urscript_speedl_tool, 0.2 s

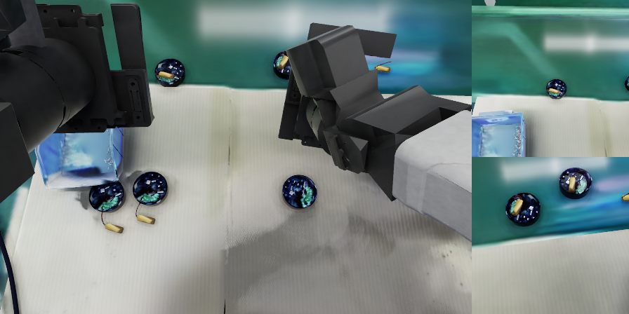R 121 464 220, 10 77 63, 99 1 -16, 59. L -138 310 185, -1 67 75, 100 0 2, 74. Camera 537, 0 94 35, 100 0 0

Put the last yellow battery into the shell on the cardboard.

speedl(in_tool([0.227, 0.060, 0.184, -1.03, 0.04, 1.02]), a=5) # right
rq_move(119) # right
speedl(in_tool([0.000, 0.000, 0.000, 0.00, 0.00, 0.00]), a=5) # left
rq_move(1) # left
